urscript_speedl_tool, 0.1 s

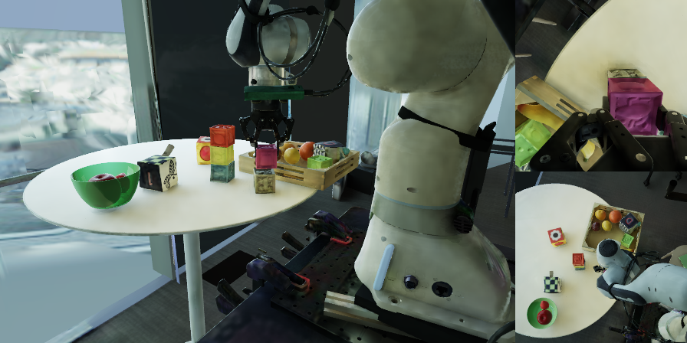R 22 217 826, 0 100 0, -100 0 -5, 49. Camera 325, 0 31 95, 100 0 0

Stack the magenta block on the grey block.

speedl(in_tool([0.001, -0.001, 0.019, 0.00, 0.00, 0.00]), a=5)
rq_move(230)
